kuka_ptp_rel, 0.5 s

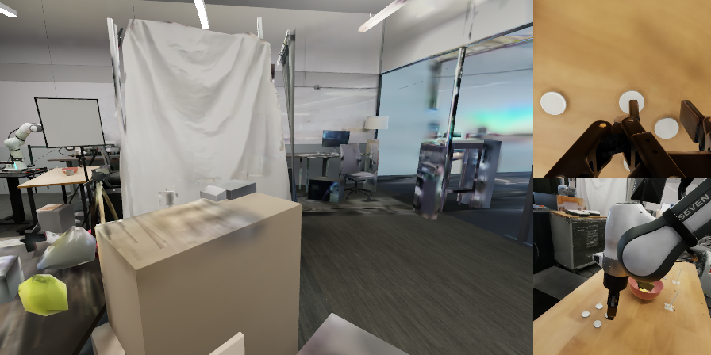R joints 10 42 5 -100 -5 142 -24, 642 166 48, -1 0 -100, -67 75 1, 40. Camera 2899 -3476 615, 7 98 -20, 100 -7 0

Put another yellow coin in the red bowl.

PTP_REL {A1 7.60, A2 -10.41, A3 -0.24, A4 -20.96, A5 -0.73, A6 10.44, A7 8.89}
GRIP(45.8)
